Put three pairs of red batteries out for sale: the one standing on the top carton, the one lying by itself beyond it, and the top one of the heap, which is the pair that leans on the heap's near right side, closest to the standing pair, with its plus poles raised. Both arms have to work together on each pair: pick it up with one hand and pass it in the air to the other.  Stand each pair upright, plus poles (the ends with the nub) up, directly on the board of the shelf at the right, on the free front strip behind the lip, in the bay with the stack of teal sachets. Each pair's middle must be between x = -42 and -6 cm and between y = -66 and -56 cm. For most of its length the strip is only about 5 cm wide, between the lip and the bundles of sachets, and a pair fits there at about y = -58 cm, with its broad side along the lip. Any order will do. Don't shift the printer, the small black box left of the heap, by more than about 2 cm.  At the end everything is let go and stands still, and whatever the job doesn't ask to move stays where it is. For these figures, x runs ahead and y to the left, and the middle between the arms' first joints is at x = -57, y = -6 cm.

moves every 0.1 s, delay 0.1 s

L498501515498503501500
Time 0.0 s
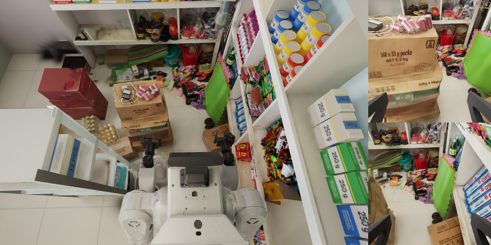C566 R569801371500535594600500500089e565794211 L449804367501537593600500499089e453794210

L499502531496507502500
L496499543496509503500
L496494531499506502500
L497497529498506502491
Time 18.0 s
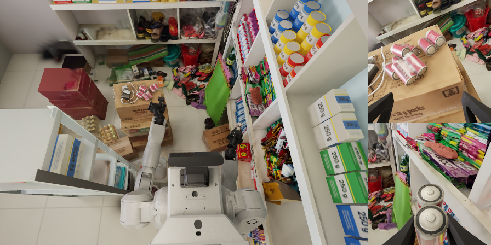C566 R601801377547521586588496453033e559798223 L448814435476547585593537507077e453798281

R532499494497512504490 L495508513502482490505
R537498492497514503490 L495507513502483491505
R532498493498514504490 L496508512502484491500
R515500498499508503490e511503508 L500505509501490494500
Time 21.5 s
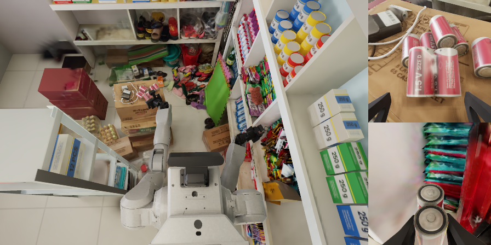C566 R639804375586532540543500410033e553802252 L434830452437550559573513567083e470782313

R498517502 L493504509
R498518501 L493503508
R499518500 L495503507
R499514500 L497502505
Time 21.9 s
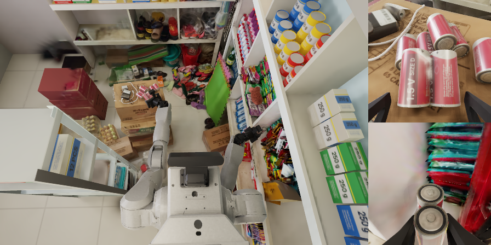C566 R639810376586532540542501409033e552802252 L431832454436550559572514568083e469780317

R498512500 L498502505
R498509500 L498502504
R499509500 L497502504
R498508500 L497501504
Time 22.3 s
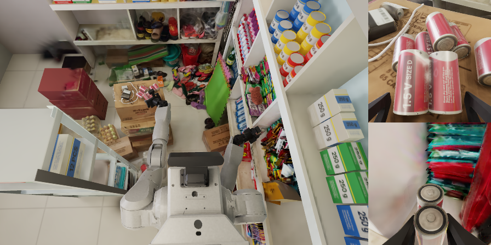C566 R639814375586532540542500409033e552802252 L430833455436550559572514568083e468778318

R498508501 L499500503
R499508500 L500499502
R498505501 L501499502
R498503500 L501500502501499500470
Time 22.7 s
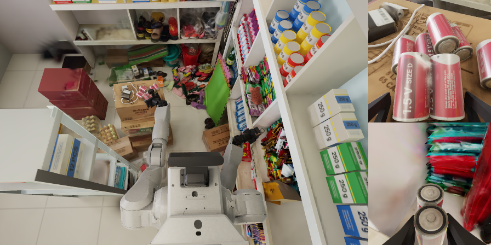C566 R639816375586532540542500409033e552802252 L430833456436550559572514568083e467778319

R498503500 L501499501501499500470
R498502500 L502499501500500500483
R498502500 L501500500500500500487
R498502500 L501500500500500500487
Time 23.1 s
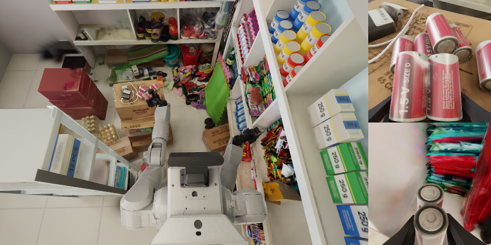C566 R639816375586532540542500409033e552802252 L430833456436549559572513568066e467778319

R499502501 L501500500500500500487
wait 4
R500500500500500500515 L501488497
R500500500500500500515 L502477495
R500500500500500500513 L501465495
L501463493
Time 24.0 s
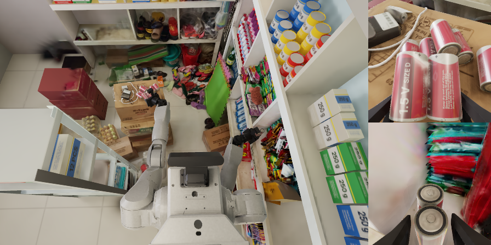C566 R639816375586532540542500409046e552802252 L429827454436551557572514568066e468780316

L502471495
R490495496 L511477493503504503490
R481490492 L520480489504508505490
R477487491501496500500 L530486485506512507490
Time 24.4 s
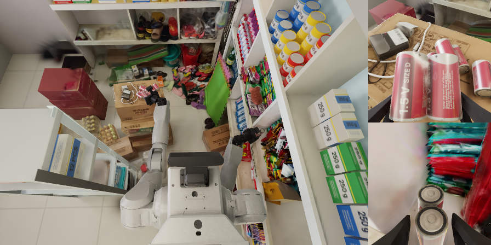C566 R636813375586531540542501409046e551802250 L433815452437546562574513565066e468785309

R479491489500492501500 L533499482506514507490
R489496490499494500500 L521504486504510506490
R492494490499491500500 L516501486505509506490
R489492494499485500500 L521494487507511507490
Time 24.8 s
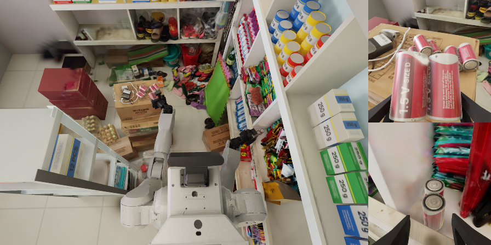C566 R630811372581532549551501414046e550801241 L445818446445540573583516553066e467792297

R492490494500488499500 L520489492507510506490
R493495491499489499500e528497469 L523497489506510506490
R487495495499486501500e533495467 L527497487507512507490
R490490498500488500500 L522494489506510506490
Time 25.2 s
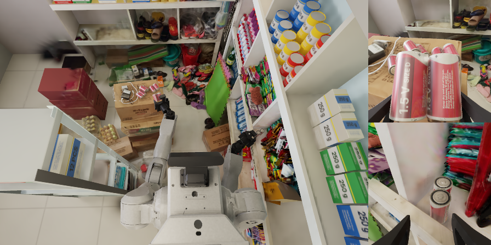C566 R623807372569532565567503426046e557800232 L456814443455527585589519541066e463795289

R489493497500490502500 L520497488505509506490
R479495502500487505500 L525497486506511507490e479506483
R479494503500489504500e519496486 L521493490506510506490e480505488
R480495503500491504508e517497490 L521495489506510506490
